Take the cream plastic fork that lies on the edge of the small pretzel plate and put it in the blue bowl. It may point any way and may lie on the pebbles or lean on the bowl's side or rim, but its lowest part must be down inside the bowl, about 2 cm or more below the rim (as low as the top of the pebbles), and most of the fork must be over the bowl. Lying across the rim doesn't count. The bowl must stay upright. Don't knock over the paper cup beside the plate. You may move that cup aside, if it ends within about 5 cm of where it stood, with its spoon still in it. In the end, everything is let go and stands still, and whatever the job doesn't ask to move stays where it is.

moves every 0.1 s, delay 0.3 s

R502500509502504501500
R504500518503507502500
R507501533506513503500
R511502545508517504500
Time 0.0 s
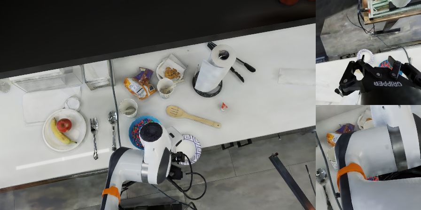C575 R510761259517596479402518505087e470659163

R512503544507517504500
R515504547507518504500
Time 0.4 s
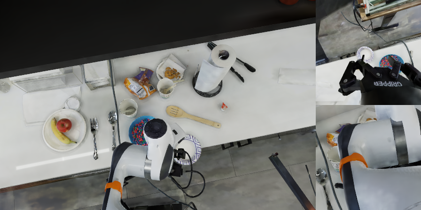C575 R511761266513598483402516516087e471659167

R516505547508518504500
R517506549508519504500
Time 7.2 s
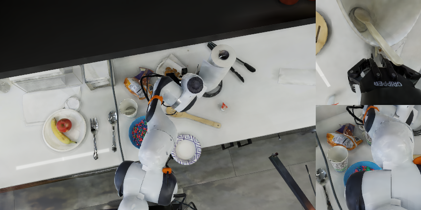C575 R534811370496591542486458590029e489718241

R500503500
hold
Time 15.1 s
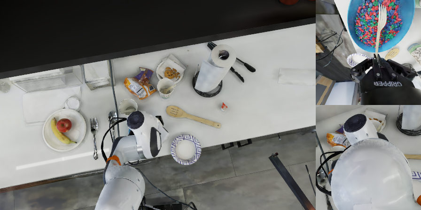C575 R506796297530595504499496600009e468666200

R495501496
R495500497
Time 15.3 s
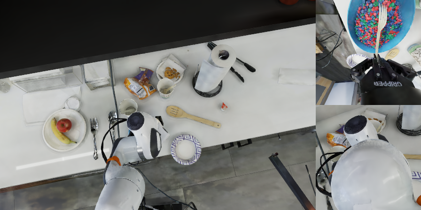C575 R506797297530595505499495600009e467666200

R497498498
R498497499
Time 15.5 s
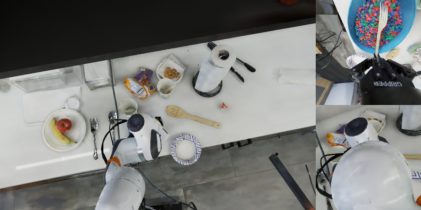C575 R506797296529595506498495600009e467666200

R500497500
R501497500
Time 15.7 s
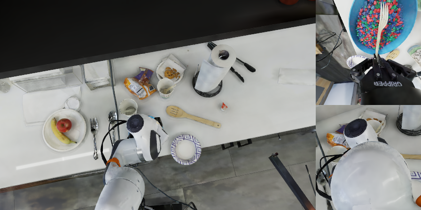C575 R505798296529595506498495600009e467666199

R502498500
R502499500
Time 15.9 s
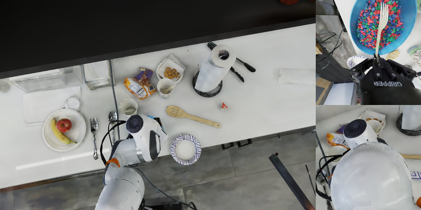C575 R504798295529596506498495600009e467666199

hold
hold
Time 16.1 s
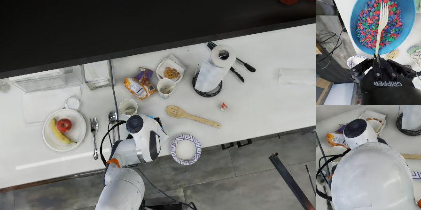C575 R504797296529596506498494600009e467666199

hold
hold
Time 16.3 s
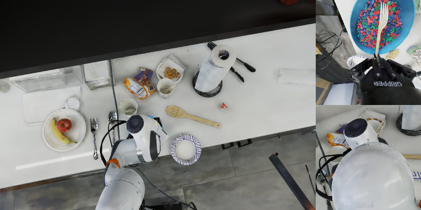C575 R505797296528596506498494600009e468666198

R501500500499501500517
R501500500499501500517
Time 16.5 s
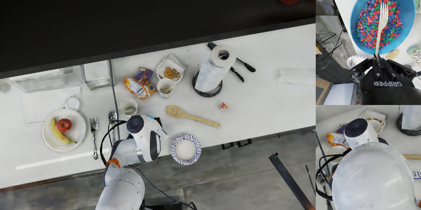C575 R505797296528596506498494600009e468666198

R501500500499501500516
R502500500499500499507
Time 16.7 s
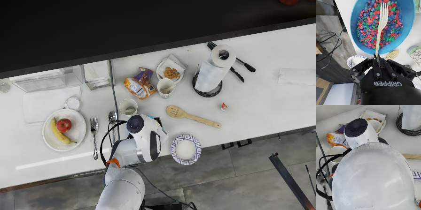C575 R505797296528596506498494600009e468666198

hold
hold
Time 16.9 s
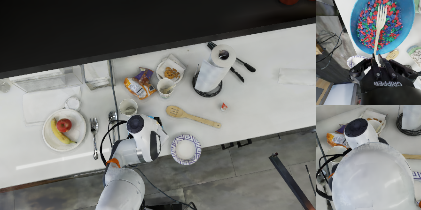C575 R504797295528596506498494600022e468666198

R501500501
R501500502
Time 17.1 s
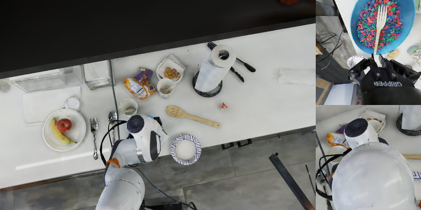C575 R504797295528596506498495600025e468666198

R501500502
hold
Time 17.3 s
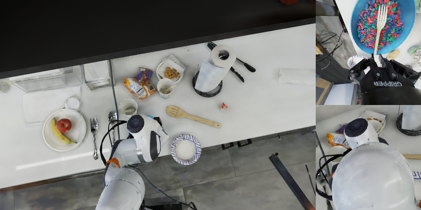C575 R505797295528596505498495600025e468666198

hold
R501492501
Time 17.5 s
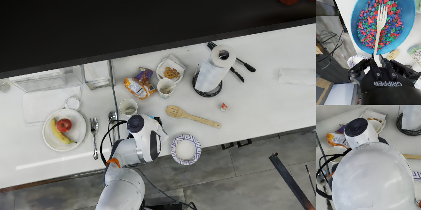C575 R505797295528596505498495600025e468666198

R500484501
R503466501500500500536
R504451499501500501536
R505443498501500501540
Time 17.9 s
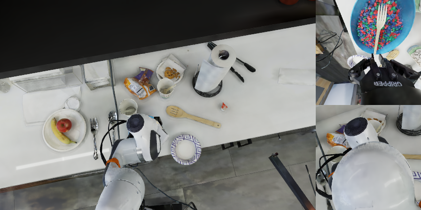C575 R505796296529596505498495600025e468666198

R505441496501500501540
R503452495501500501539
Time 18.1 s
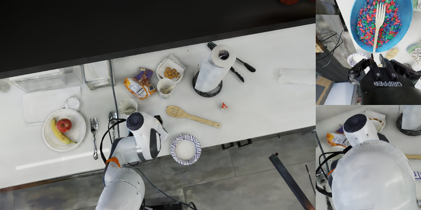C575 R506793296529595504498496600033e468665197

R502464495501500501529
R500480495501499501520
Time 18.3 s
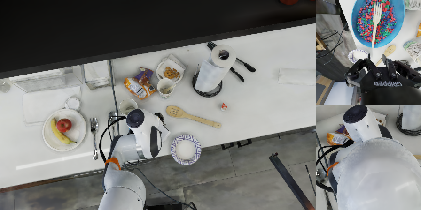C575 R507787297530595504498496600048e469664194

R499492496500499501510
R498498497
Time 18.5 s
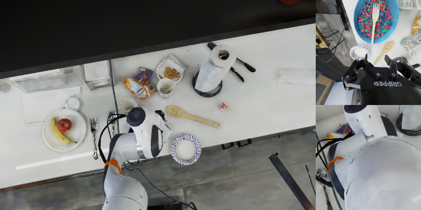C575 R508777297529596505499496600072e471662188

R498500497
R497500498
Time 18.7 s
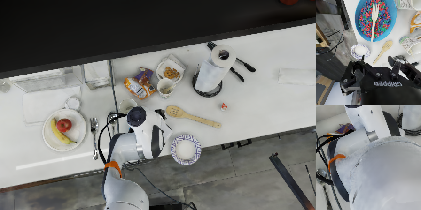C575 R508774296529596505499495600087e472661186

R498500498
R498500498
